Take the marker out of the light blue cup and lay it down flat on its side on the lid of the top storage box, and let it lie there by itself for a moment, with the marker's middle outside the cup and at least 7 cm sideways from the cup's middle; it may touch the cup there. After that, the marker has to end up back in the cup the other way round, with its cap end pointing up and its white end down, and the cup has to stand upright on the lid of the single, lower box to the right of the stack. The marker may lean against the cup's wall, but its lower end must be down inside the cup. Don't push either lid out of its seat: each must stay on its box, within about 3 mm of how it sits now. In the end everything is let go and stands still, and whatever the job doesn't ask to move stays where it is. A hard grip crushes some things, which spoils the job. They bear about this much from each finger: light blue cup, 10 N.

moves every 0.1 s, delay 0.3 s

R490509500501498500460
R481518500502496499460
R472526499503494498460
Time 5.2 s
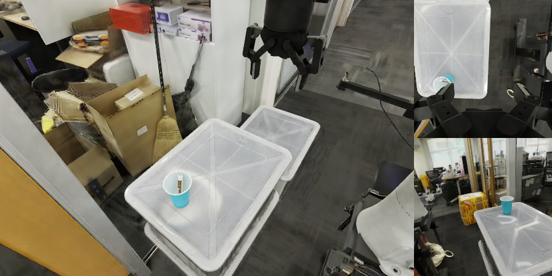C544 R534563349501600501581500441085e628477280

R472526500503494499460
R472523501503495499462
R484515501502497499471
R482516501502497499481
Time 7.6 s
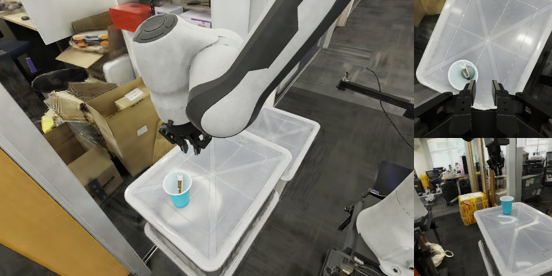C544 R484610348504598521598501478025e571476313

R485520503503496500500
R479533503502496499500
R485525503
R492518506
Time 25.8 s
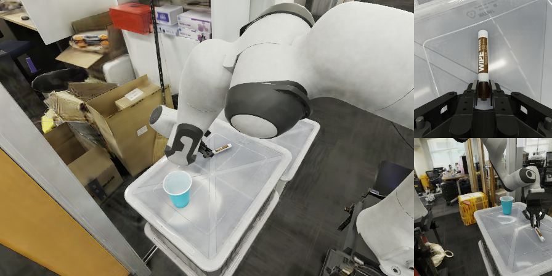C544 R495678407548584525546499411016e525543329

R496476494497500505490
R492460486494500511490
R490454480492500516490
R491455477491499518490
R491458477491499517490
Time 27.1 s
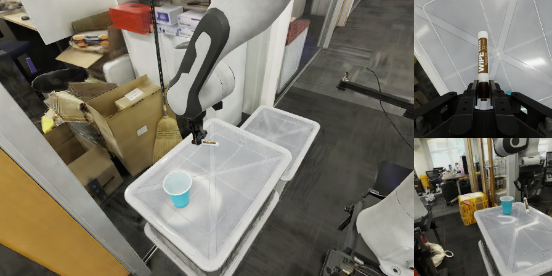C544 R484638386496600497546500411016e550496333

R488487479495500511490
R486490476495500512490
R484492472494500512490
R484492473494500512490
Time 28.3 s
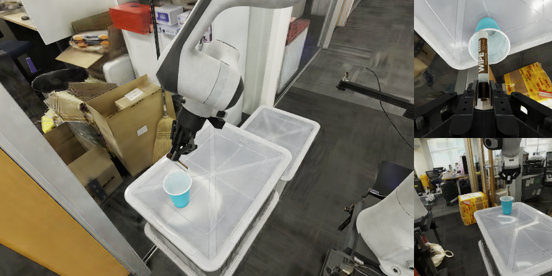C544 R469624356452584474547499412016e565488338

R495499494498500503490
R494498494499500503490
R494497494499500504490
R495499497499500503490
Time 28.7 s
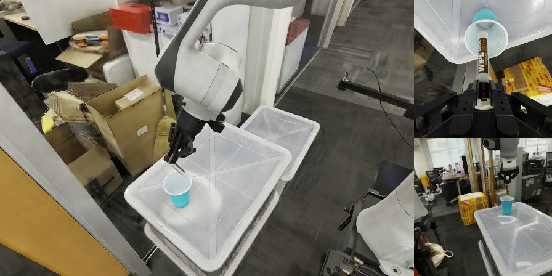C544 R468624353449581473546500411016e566488339

R497499499
R497499500
R497499500
R497499501
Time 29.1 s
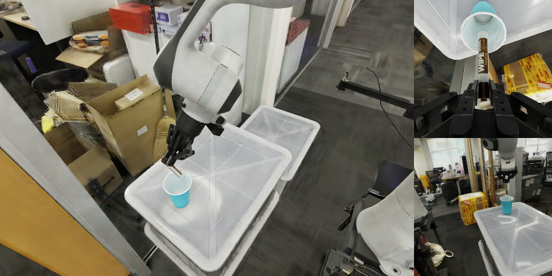C544 R467623351446579472546500411016e566489340

R498499501
R498500501
hold
hold
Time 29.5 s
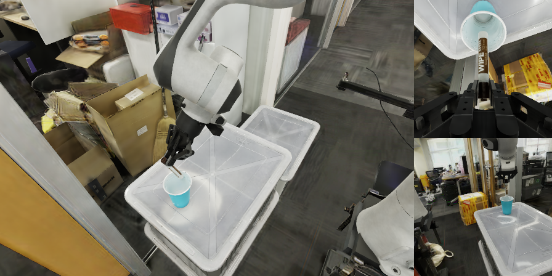C544 R466623351446579472546500411016e566489340

hold
hold
hold
R500512500
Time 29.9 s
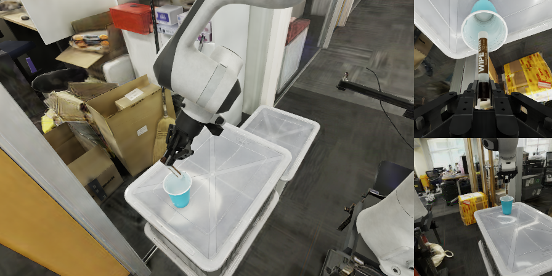C544 R466623351445579471547500411016e566490341

R500525500
R500537501
R499538502
R498534502
R499519501
R499517501
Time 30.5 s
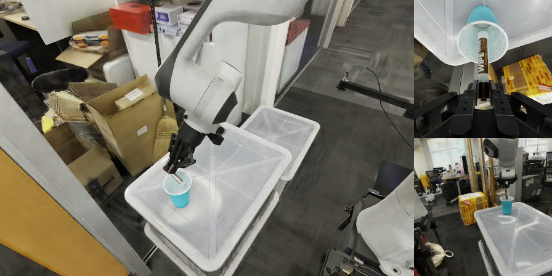C544 R466634351446579471547499412016e562496347

R499516501
R499522500
R500520501
R499510502
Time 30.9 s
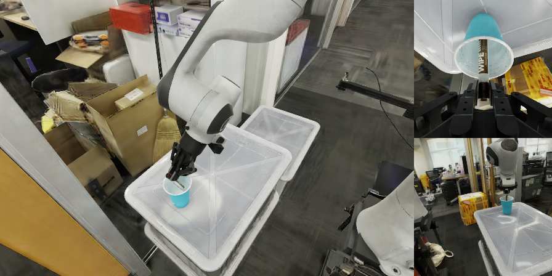C544 R466643351446579471547500412016e560504353

R499507501
R499508499
R499508500
R499507500
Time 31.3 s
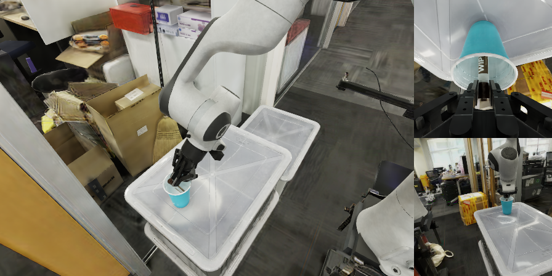C544 R466650351446579471547500412016e558511357

R499507501
R499504501
R499503500
R500502500
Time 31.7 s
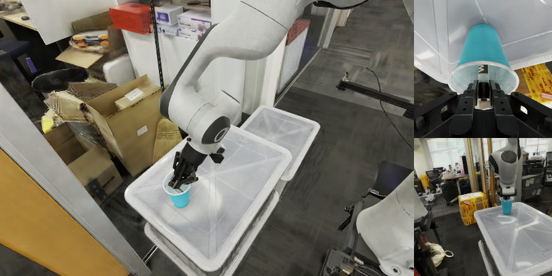C544 R466653351446579471547500412016e557513358

R500502500500500500514
R499501501500500500509
R499500501500500500509
hold
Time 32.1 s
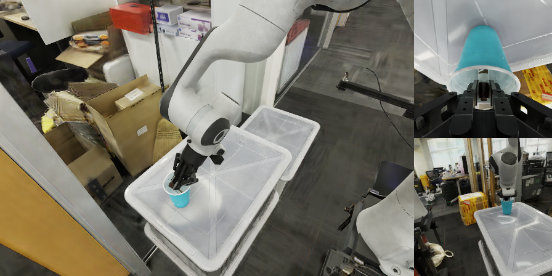C544 R466655351446579471547500412016e557515359

hold
hold
hold
hold
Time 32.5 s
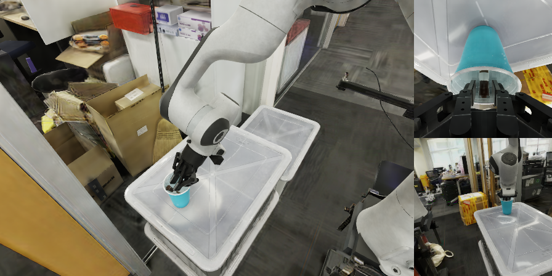C544 R466655351445579471547500412025e557515359

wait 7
R503487501
R505473503
R510470501506496498500
R514478497512492496500
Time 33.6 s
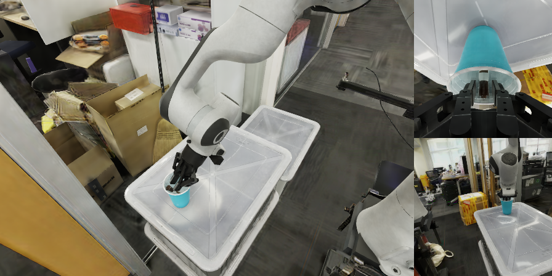C544 R466655351446579471547500412025e557514358

R514494491515491493500
R512499492515491493500
R511500495515491494500
R513500495515490494500
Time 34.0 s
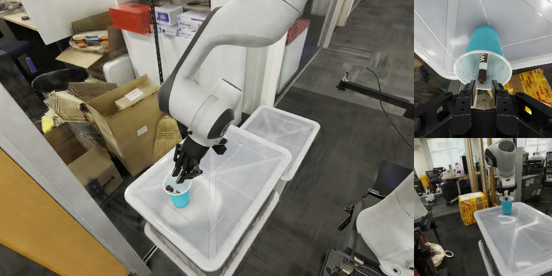C544 R470645351450584476553508416025e558504352

R513499495515490495500
R511498494514492495500e494500494
R507499497510495496500
R506501498507496497500
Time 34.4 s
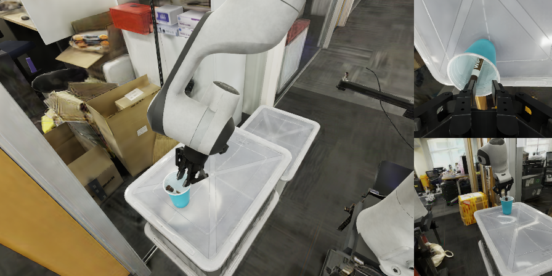C544 R475646349460591489566520428025e554502346

R505500498508495498500e495500495
R507499497509494497500
R507501496506496497500
R503498498506497498500e494498490
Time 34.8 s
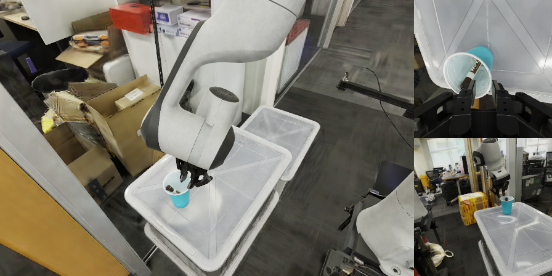C544 R478645347465594500573527437025e552502343

R503498500506497498500e496500495
R505501501504498498500
hold
R498499501
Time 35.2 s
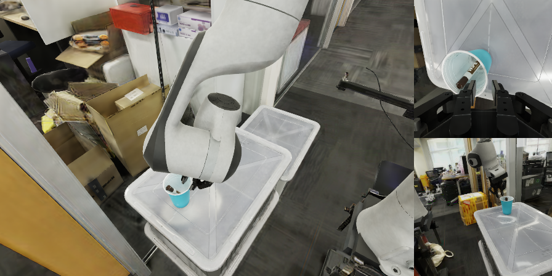C544 R480645346468595507578530445025e550501339

hold
hold
hold
R497511502
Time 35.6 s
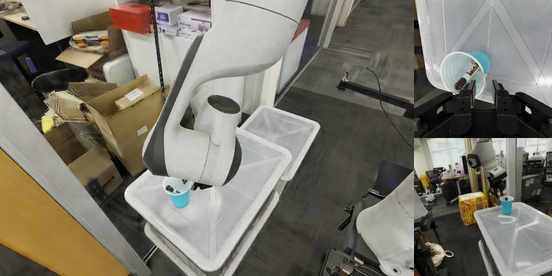C544 R481645345469595508579531447025e548502339

R493522503
R491527503
R492523503
R494510502e492506495
R496504501e494498491
R498501499500500500482
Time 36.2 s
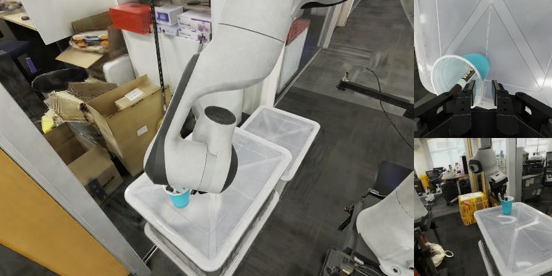C544 R479654346470595508579530447025e545509343

R499499498500500500482
R500499501500500500486
R500499501500500500495
hold
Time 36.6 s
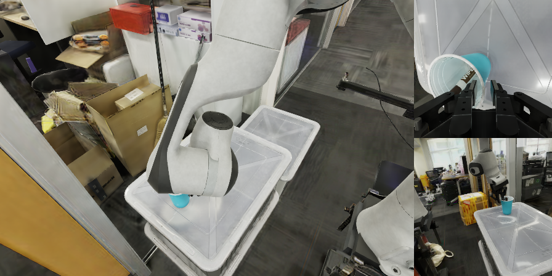C544 R478656346469595509579530447017e543511342

hold
hold
hold
hold
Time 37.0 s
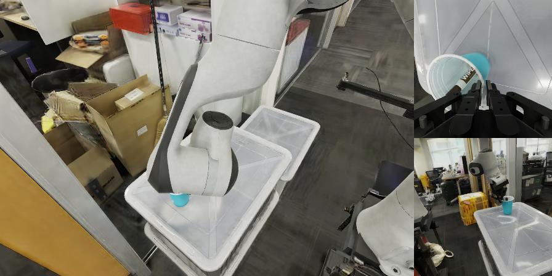C544 R478656347469595509579530447007e543511342

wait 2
R500495500
R500490500
R500480500
R500473499
R500474499
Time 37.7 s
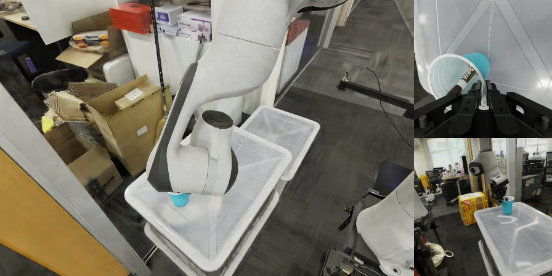C544 R477655347469595509579530447007e544509340

R500478499
R502492500
R502499501
R501503501
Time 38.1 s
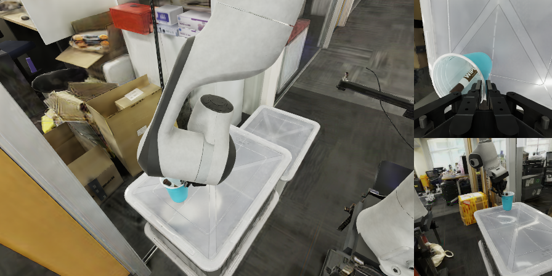C544 R477644346469595509579531447007e546499331

R501502501
Re502500505
Re502500505
hold
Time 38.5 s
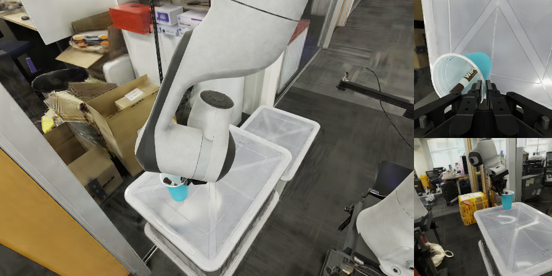C544 R477643346469595509579530447007e546497326

hold
hold
hold
hold
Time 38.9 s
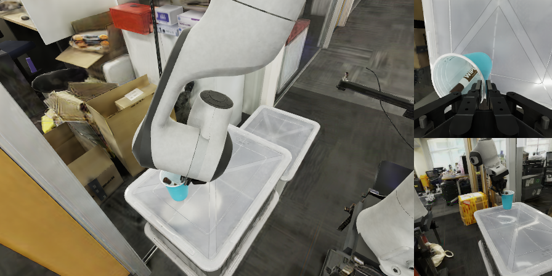C544 R477643347469595509579530447007e545497327

hold
hold
hold
hold
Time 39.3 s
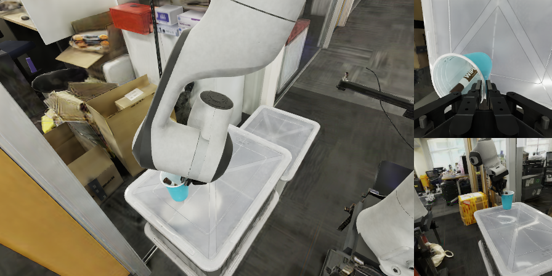C544 R477643346470595509579530447007e545497327

hold
hold
R507498507500502501500e509500516
R514496513500503501500e516498523
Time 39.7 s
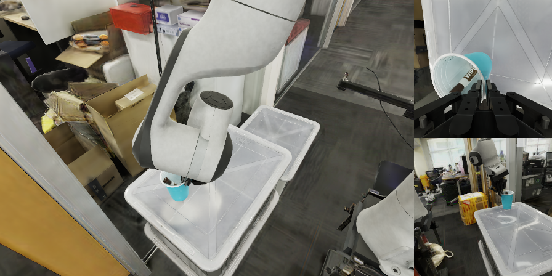C544 R477643346469595509579530447007e546497328

R523493523500504501500e523493525
R528494521499504500500e522488513
R520492510
R516491514500503500500
R522493519500504500500
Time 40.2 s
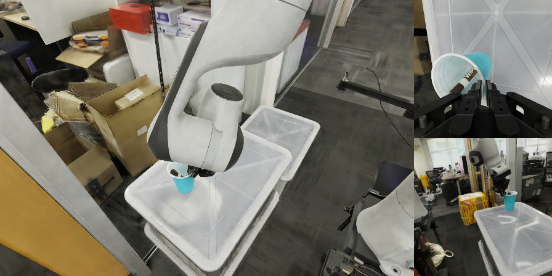C544 R484642354469595511576531443007e552497336

R530492523500504500500
R519493515
R517493513499503500500
R519492513499504500500
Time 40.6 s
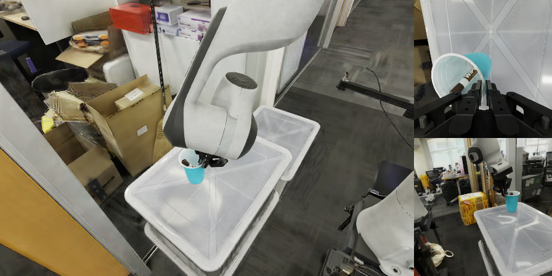C544 R492638361470595513573531439007e558493338

R528490522500505500500
R521494517
R518495514499502500500
R519492514500503500500
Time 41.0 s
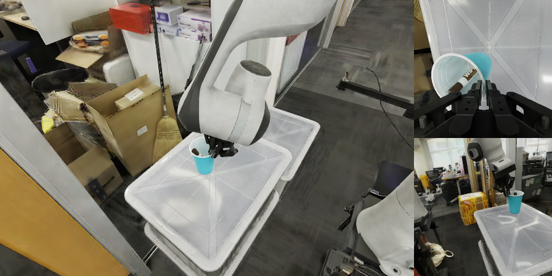C544 R501635369471595514569531435007e565489340

R527490522500505500500
R520495515
R517495514499502501500
R520492516500503500500
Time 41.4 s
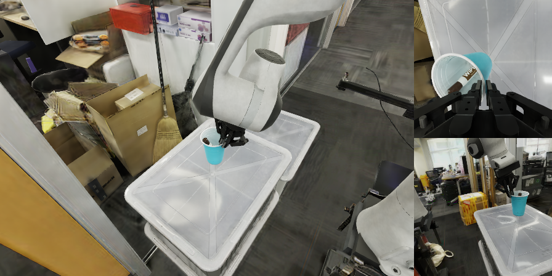C544 R509632377471594516566532432007e571486340

R529490523500505500500
R519494514e512493494
R517495513500502500500
R522495516500503500500
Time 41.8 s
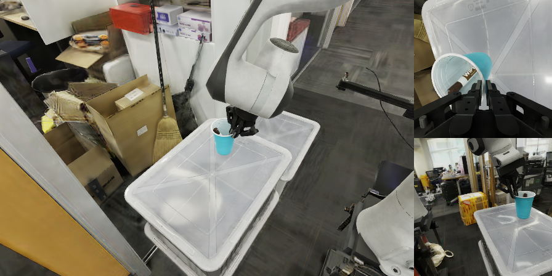C544 R518629386472594518562532428007e577484340

R529492523500505500500
R517495515499503501500
R515498514499502500500
R519499518500503500500
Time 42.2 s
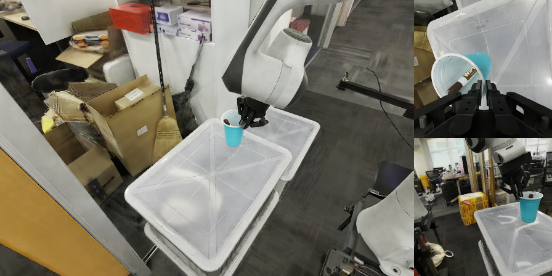C544 R527627393473594520558532425007e582481338

R528499525500503500500
R519500517
R515504516499502500500
R516507519
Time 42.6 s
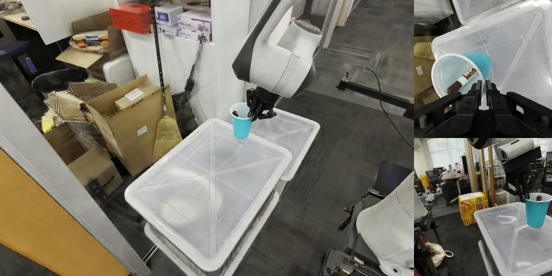C544 R535626402473594521554533422007e585481338

R525509526499503500500
R518507518
R514509516
R513513518
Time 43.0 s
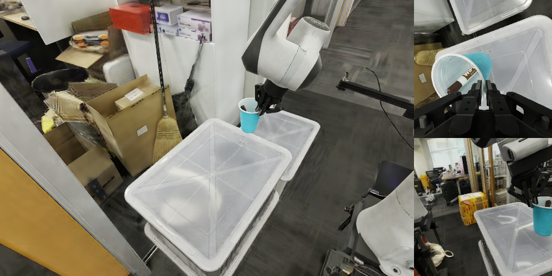C544 R543627410474594522552532421007e588482342

R522518526500501500500
R517514519
R511514515
R510517515
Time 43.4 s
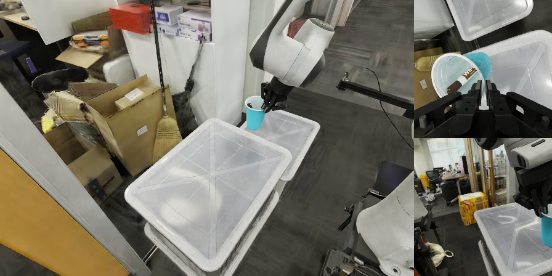C544 R551631418474594522550532420007e591485347

R518524522
R515519516
R511518512
R509521511
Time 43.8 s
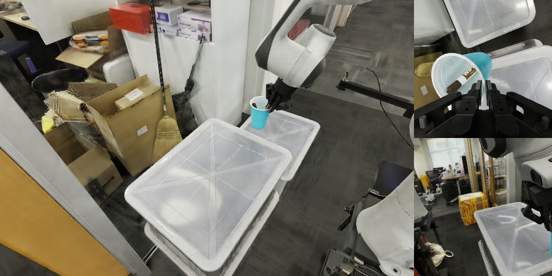C544 R557638426474594522550532420007e595491355

R516531516
R514523512
R510520509
R508523506
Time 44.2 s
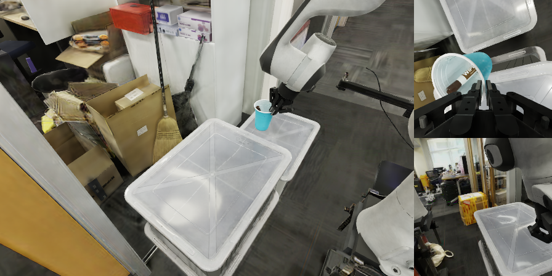C544 R562647432474594522550532420007e598498363

R513535508
R512526506
R509521505
R506523502
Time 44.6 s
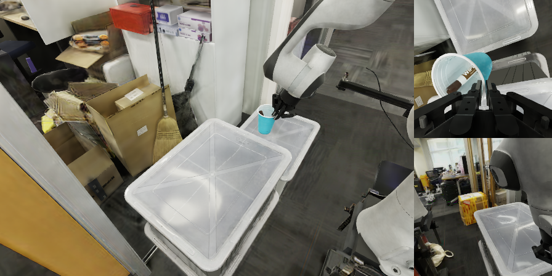C544 R567657436474594522550532420007e603507369

R511537501
R510528501
R507522502
R505524500
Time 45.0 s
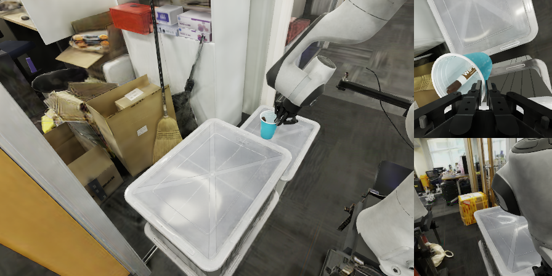C544 R572668437474594521550532419007e607517374

R509537497
R509529498
R507522501
R506524501
